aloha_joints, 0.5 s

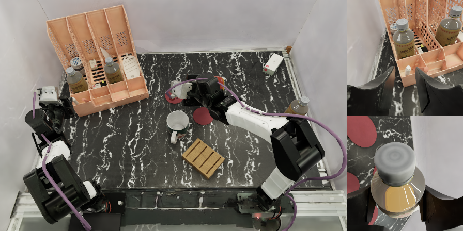R joints 36 93 61 4 8 -61, 416 -70 173, 79 39 -47, 57 -17 80, 67. L joints 34 70 26 39 33 6, 348 435 190, 100 3 -7, 3 -100 -6, 34. Camera -178 -3 938, 51 3 -86, 0 -100 -3
[0.599, 1.225, 0.451, 0.677, 0.570, 0.112, 0.38, 0.630, 1.628, 1.066, 0.064, 0.140, -1.067, 0.74]

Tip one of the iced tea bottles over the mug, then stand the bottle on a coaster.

[0.599, 1.225, 0.451, 0.677, 0.570, 0.112, 0.38, 0.414, 1.732, 1.114, 0.379, -0.051, -0.353, 0.28]
